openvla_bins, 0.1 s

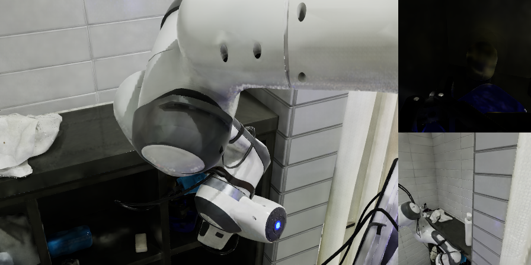R -49 154 1104, -58 -6 81, 78 -32 53, 88. Camera 738, 0 -86 -51

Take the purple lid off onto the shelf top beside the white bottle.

128 130 129 128 128 128 255
